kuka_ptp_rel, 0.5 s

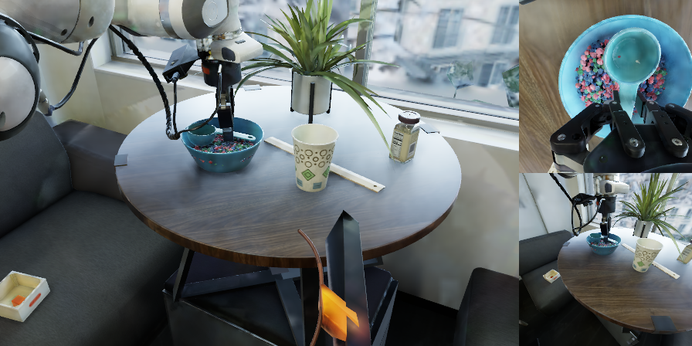R joints 4 19 6 -84 -6 106 59, 665 92 67, 3 -4 -100, 75 66 0, 27. Camera 59 -498 488, 65 54 -53, 64 -77 0

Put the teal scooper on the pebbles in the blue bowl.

PTP_REL {A1 -0.08, A2 -0.10, A3 0.04, A4 -0.31, A5 0.17, A6 0.03, A7 -0.07}
GRIP(50.4)
